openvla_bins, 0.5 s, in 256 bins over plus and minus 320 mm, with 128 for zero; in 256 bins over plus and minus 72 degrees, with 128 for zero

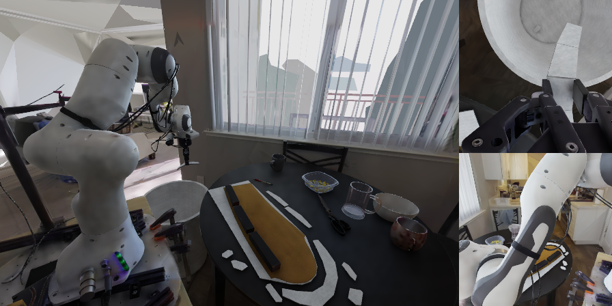R -262 57 1140, 0 92 38, -24 -37 90, 28. Camera 627, 0 -92 -39

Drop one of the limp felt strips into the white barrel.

128 128 128 128 128 128 0
